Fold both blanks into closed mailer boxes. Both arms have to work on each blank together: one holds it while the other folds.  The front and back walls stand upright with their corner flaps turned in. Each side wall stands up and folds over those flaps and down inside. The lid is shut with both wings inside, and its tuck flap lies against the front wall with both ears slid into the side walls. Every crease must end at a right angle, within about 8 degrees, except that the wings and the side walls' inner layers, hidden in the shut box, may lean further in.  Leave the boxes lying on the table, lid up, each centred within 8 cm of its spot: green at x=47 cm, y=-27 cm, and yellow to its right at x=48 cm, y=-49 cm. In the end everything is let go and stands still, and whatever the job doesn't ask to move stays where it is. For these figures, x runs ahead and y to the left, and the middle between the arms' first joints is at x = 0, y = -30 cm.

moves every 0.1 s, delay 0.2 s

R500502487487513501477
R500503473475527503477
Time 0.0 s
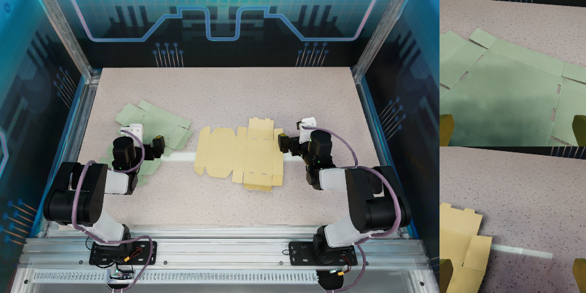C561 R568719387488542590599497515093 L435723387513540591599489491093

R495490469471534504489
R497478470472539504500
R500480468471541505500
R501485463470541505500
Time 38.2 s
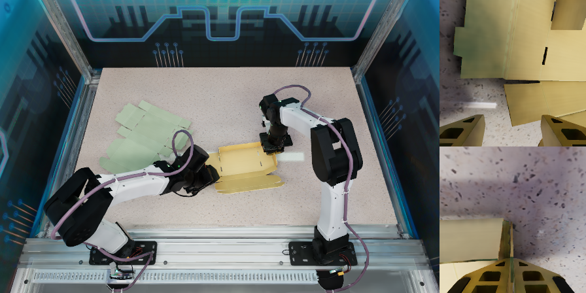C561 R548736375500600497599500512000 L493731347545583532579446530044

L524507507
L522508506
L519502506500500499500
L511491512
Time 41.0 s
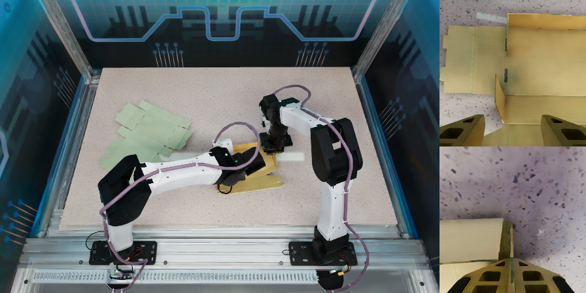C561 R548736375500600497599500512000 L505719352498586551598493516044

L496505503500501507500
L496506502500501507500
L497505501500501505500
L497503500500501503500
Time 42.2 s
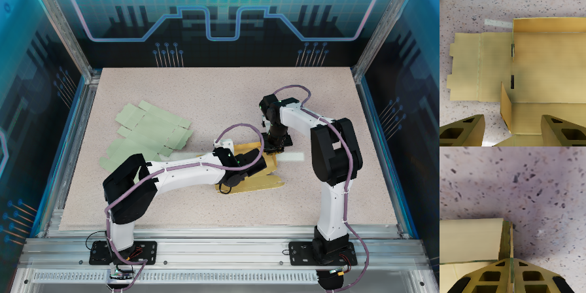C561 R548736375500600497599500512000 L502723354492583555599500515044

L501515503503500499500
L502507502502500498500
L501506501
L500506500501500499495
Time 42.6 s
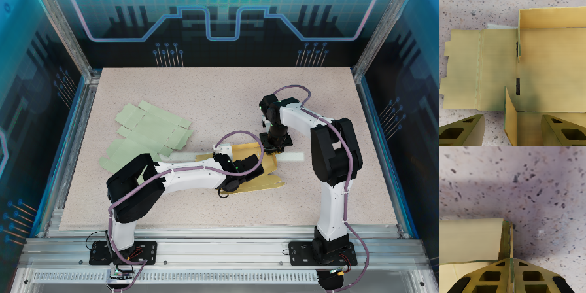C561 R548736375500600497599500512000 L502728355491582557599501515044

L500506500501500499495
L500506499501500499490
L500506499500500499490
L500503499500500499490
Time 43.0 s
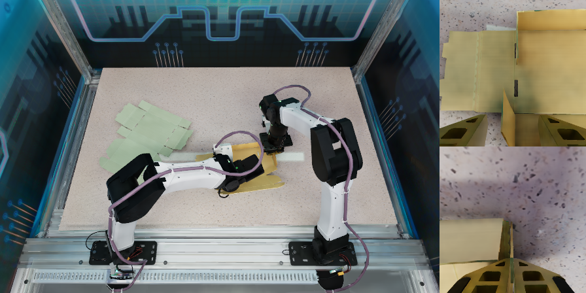C561 R548736375500600497599500512000 L502728355491582557599501515036

L501501500500500499490
L501501500500500499490
L500500499500500500490
L500501499500500500490
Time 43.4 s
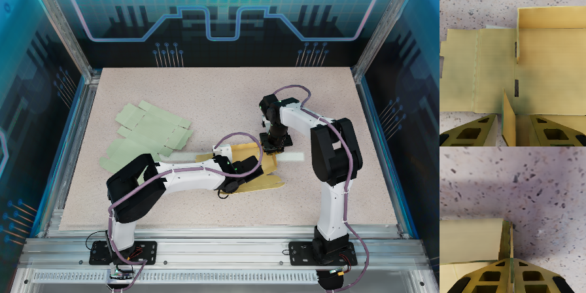C561 R548736375500600497599500512000 L502729355492581557599500515020

L500500499500500500491
L500500499500500500493
L500500499500500500495
L500500499500500500495
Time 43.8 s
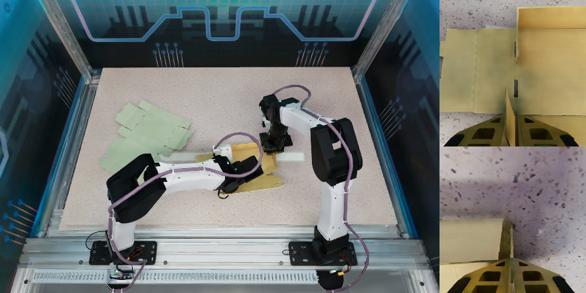C561 R548736375500600497599500512000 L502729355492581557599500515004

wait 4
L499500499500500501505
hold
hold
L498501499499500501500
L498501498495500500500
L498502498492501500500
L497502499486501499500
L498503498480502498500
L498503499473502498500
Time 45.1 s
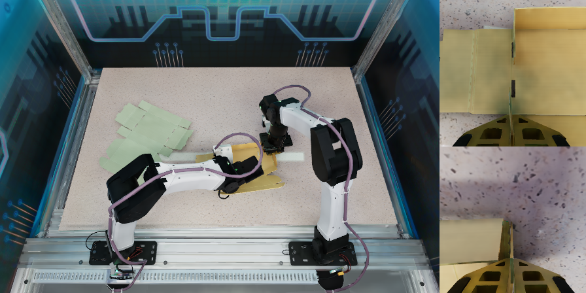C561 R549736375501600497599500513000 L502729355493582557599499514001

L498503499470503498500
L498503499468503498500
L497503499467502496500
L497504499467502496500
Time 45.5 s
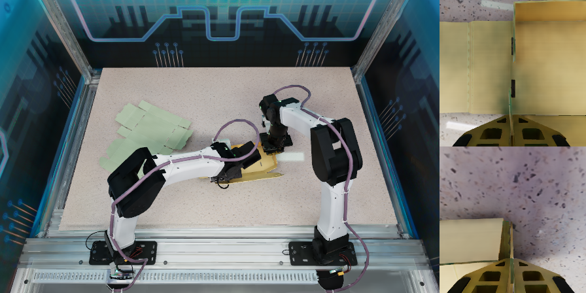C561 R549736375501600497599500513000 L502730357495593536599499515001

L497504499466502495500
L497504499467501495500
L497503499468501495500
L497503500470501495500
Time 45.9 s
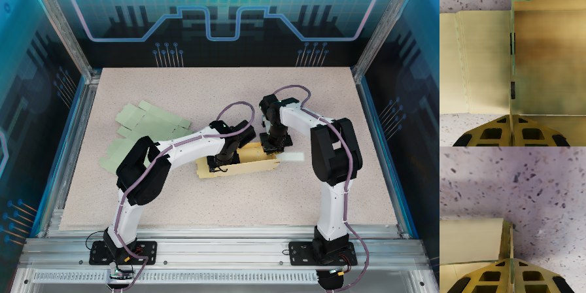C561 R549736375501600497599500513000 L502731359499600507599500515001

L497503500472500495500
L498503501477500496500
L498502501481500496500
L499502501486499497500
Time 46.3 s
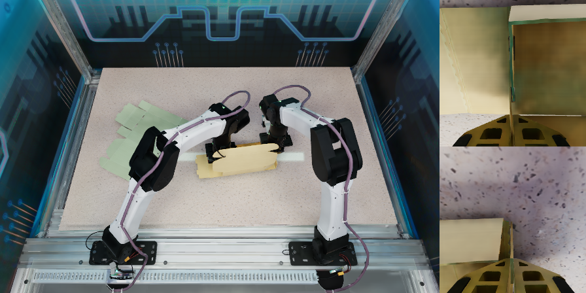C561 R549736375500600497599500513000 L502732360503598482599500515001

L499502502489499497500
L499501502493499498500
L499501502495499498500
L499500502496498498500
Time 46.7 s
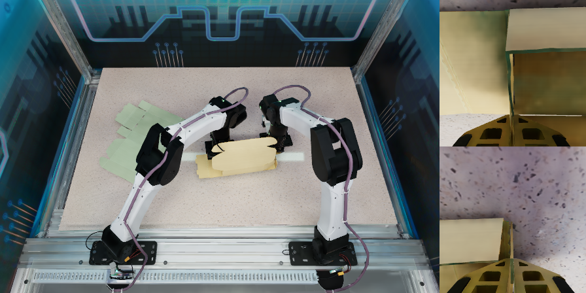C561 R549736375501600497599500513000 L502733361504596473599500514001

L499500502496498498500
L499500502496498498500
L499500502496498498500
L499500502497499499500
hold
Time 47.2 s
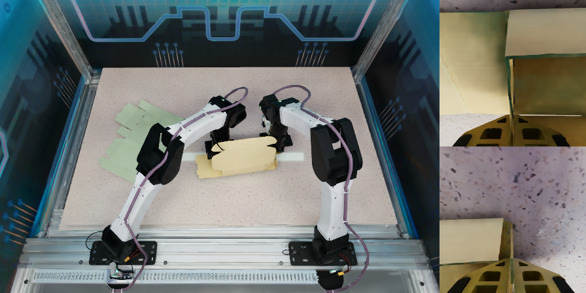C561 R549736375501600497599500513000 L502733361504596471599500515001

hold
hold
hold
hold
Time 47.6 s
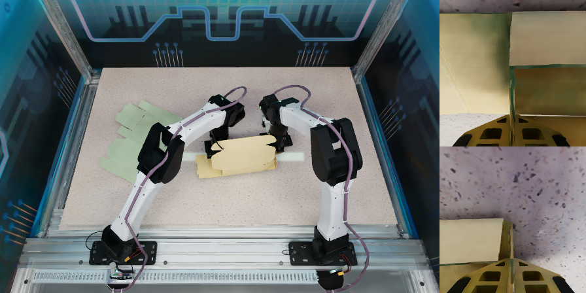C561 R548736375500600497599500512000 L501734361505595469599500515001

L500499501500500500523
L500499500500500500523
L500499500500500500514
L501499497
L501499497
L501499497
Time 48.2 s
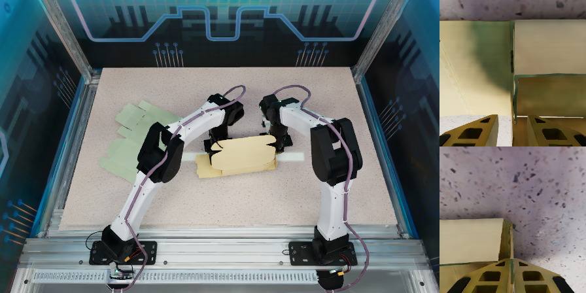C561 R548736375500600497599500512000 L501733362505595469599500516023

L501499497
L501499498
L500500499
L499500500501500501500
L499487507508499501500
L499473513516499502500
L501468525525499497506
L505462534533500491506
L485462532533498477522
R499500500 L466465529531497466519
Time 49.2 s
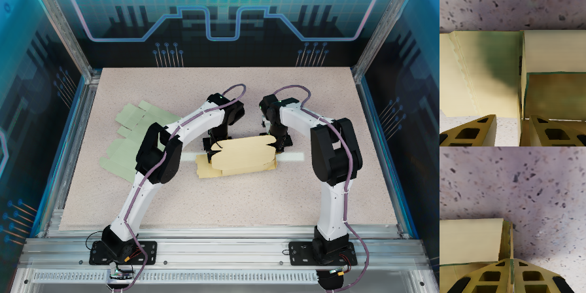C561 R548736375500600497599500512000 L499731364502598478599501514027

R499499501503500501500 L459475522526497464509
R499498502505500501500 L468480526526496464500
R500496503508500502500 L483487520526499467500
R499494503511500502500 L487492511524501470500
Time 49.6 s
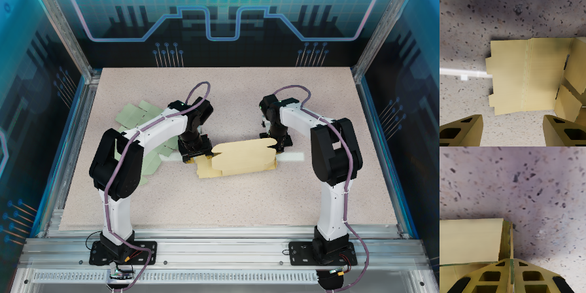C561 R548736375500600498599500512000 L479726365524597501595476522047

R499492503513500502500 L497488511520502477500
R499490503514501502500 L505482517517502483500
R498488505516500502500 L515479520515503488500
R498486507517500502500 L515481516512503490500
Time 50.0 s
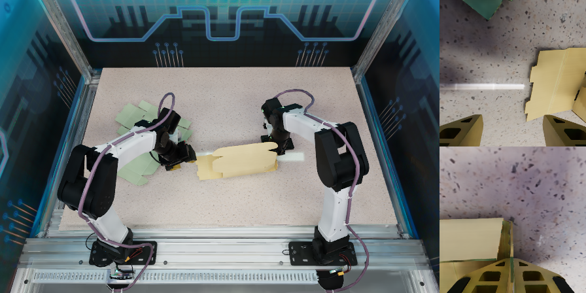C561 R549737374498600504599502512000 L471729362538592509589461522047

R497485509515501501500 L512482512510503491500
R496485511514501501500 L511483511510503492500
R495485514512501501500 L511483511510503492500
R496485514511501502500 L511483511510502492500
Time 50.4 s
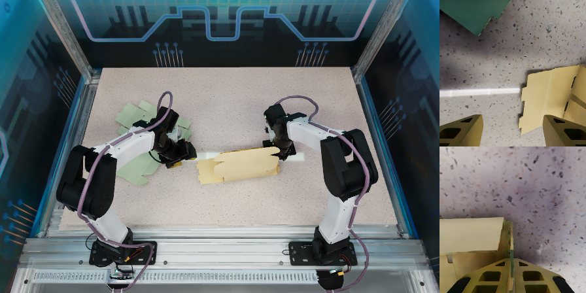C561 R550736371497599512599501513000 L473729364541590512588457520047

R496486514509501501500 L509485510509502493500
R496486514509501501500 L507490507506501495500
R496486514509501501500 L504496505504501497500
R496486514509501501500 L502500502
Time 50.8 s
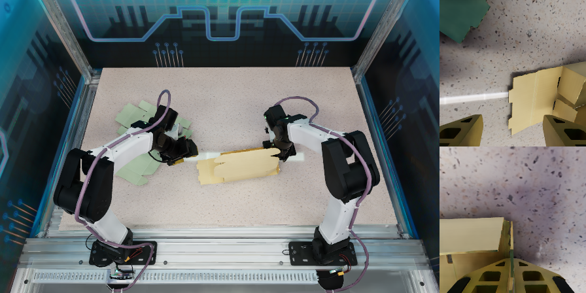C561 R550736371497599513599501514000 L475725366546587517586451515047

R496486514509502502500
R496487513508502502500
R496487513507501502500
R495488512506501502500
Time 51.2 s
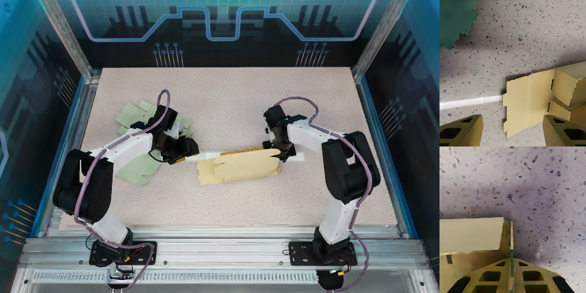C561 R550736370498599514599500513000 L476725367548586518585449514047

R496490510505501502500
R496493508504500502500
R497495507
R498496505
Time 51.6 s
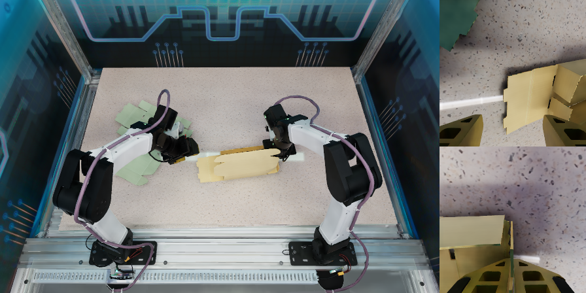C561 R550734372498598519599500512000 L476724367548586518585449514047

R498497503
R498497503
R499497503
R499498502
R499499501
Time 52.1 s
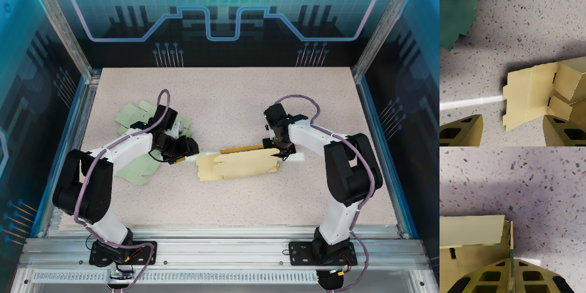C561 R549733373497598520599501512000 L476724367548586519585449514047

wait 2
L510510501499505497500
L522519502498511494500
L522529504498510494500
L520538504497507497500
L514528503498504498500
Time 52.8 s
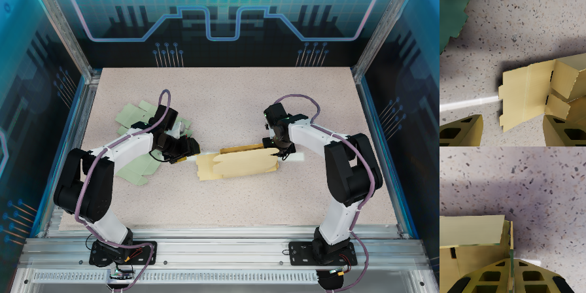C561 R549733373497598520599501512000 L477726367551584517584447510047

L509518501499503499500
L511512501
L515512501498501499500
L519512500497501499500
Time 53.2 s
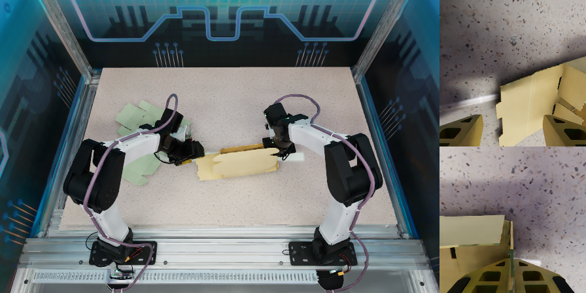C561 R549733373497598520599501512000 L481731368553584515584446507047

L519512502496500500500
L515506503496499500500
L512499505
L511494507
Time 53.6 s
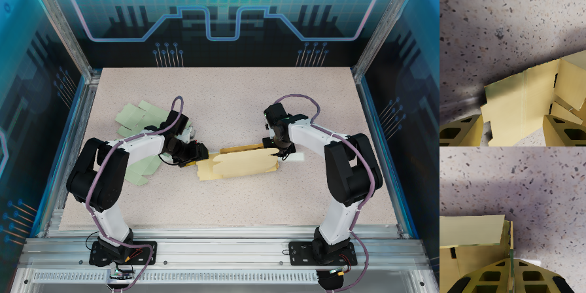C561 R549733373497598520599501512000 L484733367553584512584446506047

L511493506
L512493504
L512494503497498501500
L512497503498498501500
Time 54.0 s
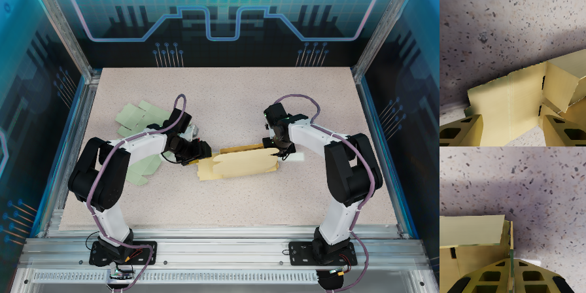C561 R549733373497598520599501512000 L487731368554583513583445505047

L512500504498498501500
L510506506498498502500
L509510508498498502500
L507512508498498502500
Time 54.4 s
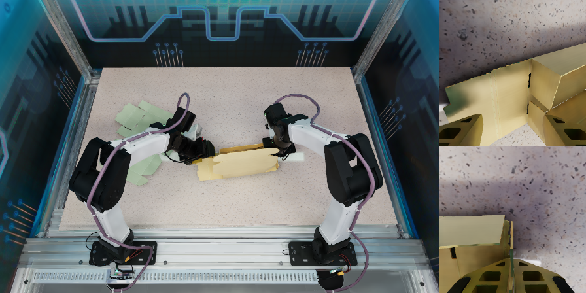C561 R549733373497598520599501512000 L491728367555582512583444505047

L505512507498498502500
L502511507499498502484
L499512508500498502484
L496514507500498502476
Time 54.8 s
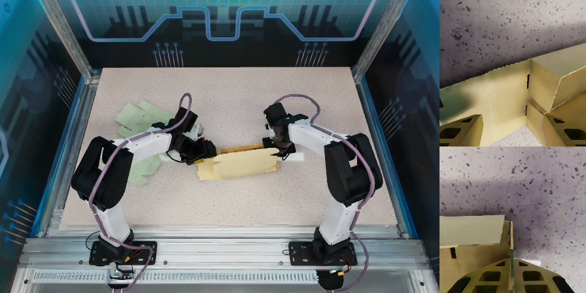C561 R549733373497598520599501512000 L491730367555583511583444506040

L492516506499498502484
L490519504499499502476
L487521503498499502483
L490518503
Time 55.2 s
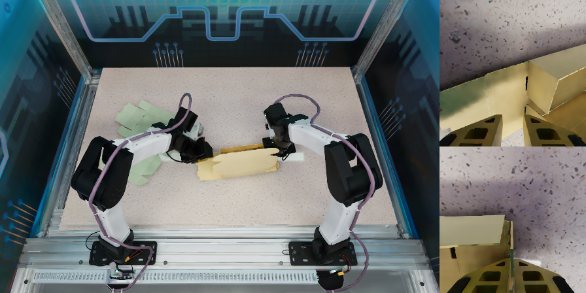C561 R549733373497598520599501512000 L491730368555582512583444505010

L494515503
L498513502
L498513501
L498514501
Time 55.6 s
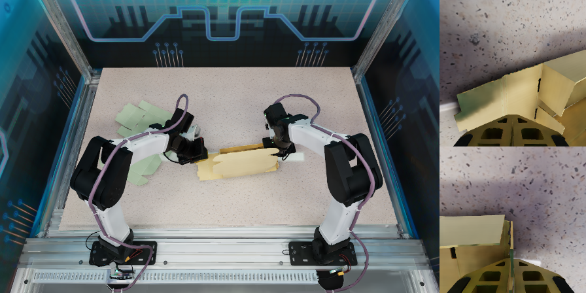C561 R549733373497598521599501512000 L488731368555583513583444506000

L498513501
L498512500
L498509500
L500504500
